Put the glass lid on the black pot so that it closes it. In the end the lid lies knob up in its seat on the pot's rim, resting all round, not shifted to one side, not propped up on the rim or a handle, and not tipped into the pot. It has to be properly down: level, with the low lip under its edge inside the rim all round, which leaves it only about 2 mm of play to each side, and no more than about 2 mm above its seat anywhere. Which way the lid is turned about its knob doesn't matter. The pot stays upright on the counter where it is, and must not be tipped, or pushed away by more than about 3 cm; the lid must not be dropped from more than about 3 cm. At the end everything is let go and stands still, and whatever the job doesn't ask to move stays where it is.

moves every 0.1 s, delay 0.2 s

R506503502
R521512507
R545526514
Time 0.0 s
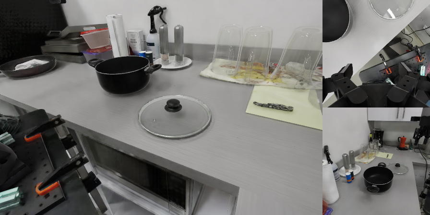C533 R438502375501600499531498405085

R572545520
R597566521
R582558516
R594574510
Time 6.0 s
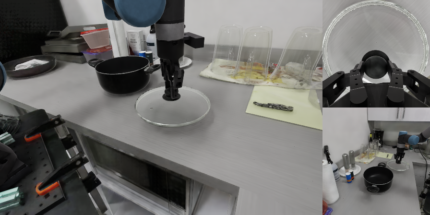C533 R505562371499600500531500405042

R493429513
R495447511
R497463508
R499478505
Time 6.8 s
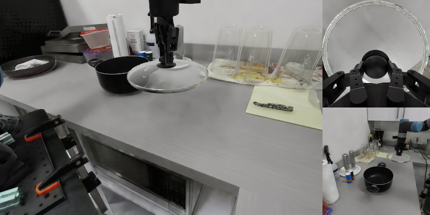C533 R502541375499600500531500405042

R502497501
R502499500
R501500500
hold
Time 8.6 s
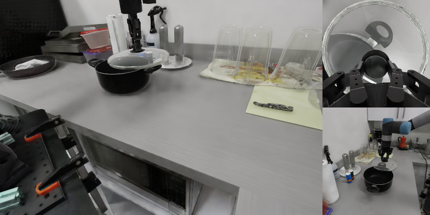C533 R469542426500600500531500405042

R455507535
R471506522
R484504511
R492504505
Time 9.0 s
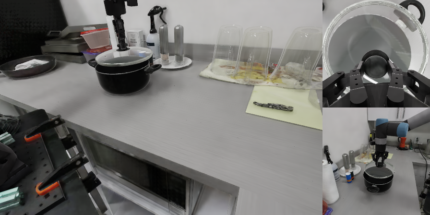C533 R455543438500600500531500405042

R496504502
R498503501
R500503500
hold
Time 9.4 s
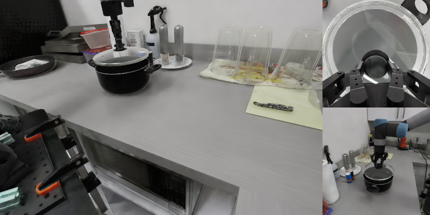C533 R453544439500600500531500405042

hold
hold
hold
hold
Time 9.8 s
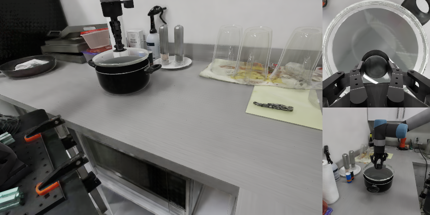C533 R454544439500600500531500405042

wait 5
R499502500
R499504500
R498506500
R498507500
R498508500
R498508499
R498508499
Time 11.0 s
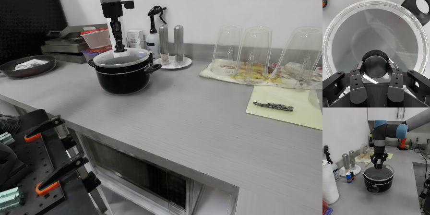C533 R454545439500600500531500405042

R498508499
R498508500
R498507500
R498507500
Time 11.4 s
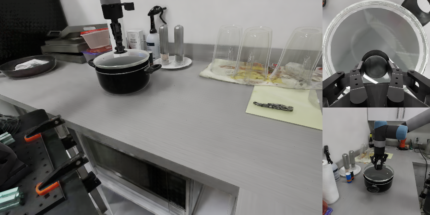C533 R454546439500600500531500405042

R498507500
R498507500
R498507500
R498506500
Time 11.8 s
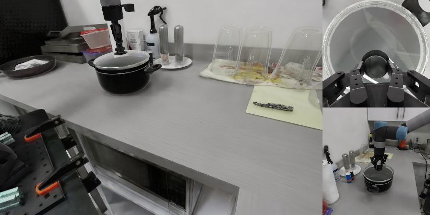C533 R454547439500600500531500405042

R498506500
R498506500
R498506500
R498507500
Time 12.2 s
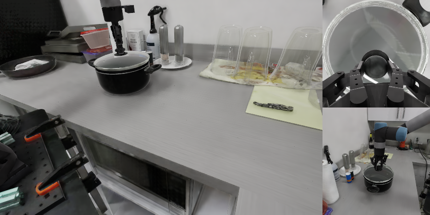C533 R454548439500600500531500405042

R498507500
R498506500
R498505500
R499504500
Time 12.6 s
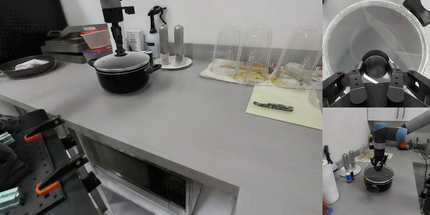C533 R454549439500600500531500405042

R499503500
R499503500
R499502500
hold
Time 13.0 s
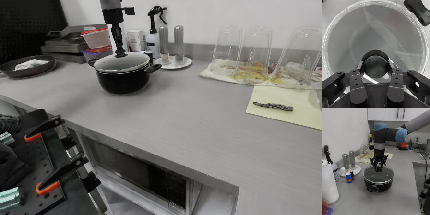C533 R453550439500600500531500405042

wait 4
R500500500
R500501500
R500502500
R500503500
R500504500
R500504500
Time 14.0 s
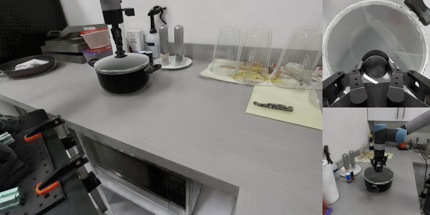C533 R453551439500600500531500405042

R500504500
R500504500
R500504500
R500504500
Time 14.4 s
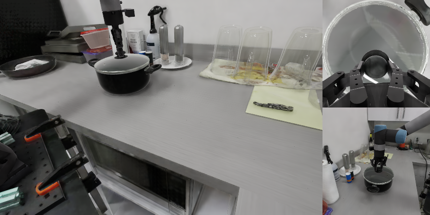C533 R453551439500600500531500405042

R500504500
R500503500
R500502500
hold
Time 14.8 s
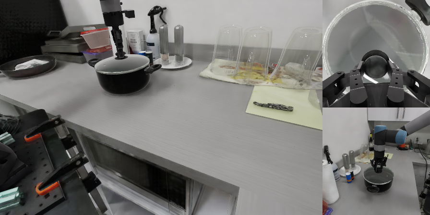C533 R453552439500600500531500405042

hold
hold
R500500500500500500540
R500500499500500500540
R500500499500500500540
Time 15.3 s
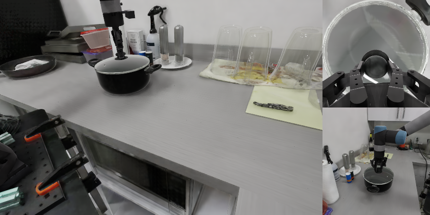C533 R453553439500600500531500405042

R500500499500500500540
R500492500500500500537
R500485500500500500523
R500465500500500500509
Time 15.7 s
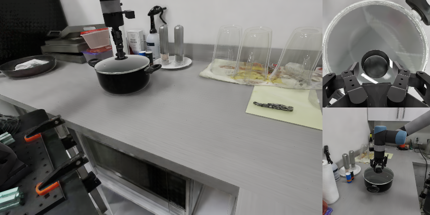C533 R453553439500600500531500405076

R501447500
R501434500
R501427500
R500441500
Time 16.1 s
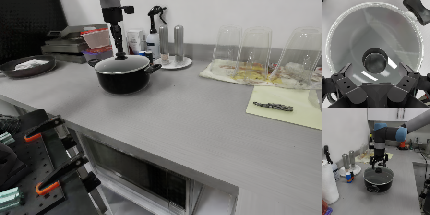C533 R453545439499600499531500405085

R500458500
R500474500
R500485500
R501491500
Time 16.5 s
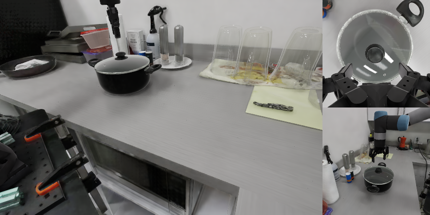C533 R453533439499600499531500405085

R501494500
R501497500
hold
hold
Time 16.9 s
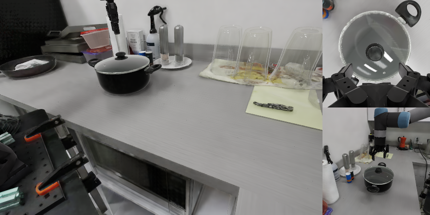C533 R453530439500600500531500405085

hold
R500502500
hold
hold
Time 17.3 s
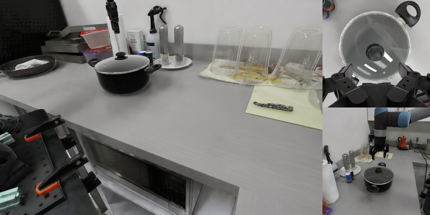C533 R453530439500600500531500405085

R500502500
R500502500
hold
hold
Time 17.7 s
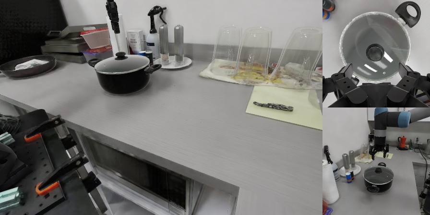C533 R453530439500600500531500405085

hold
hold
hold
hold
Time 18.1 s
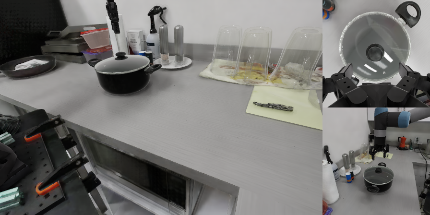C533 R453530439500600500531500405085

hold
hold
hold
hold
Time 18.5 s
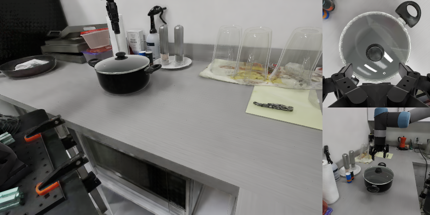C533 R453530439500600500531500405085

done
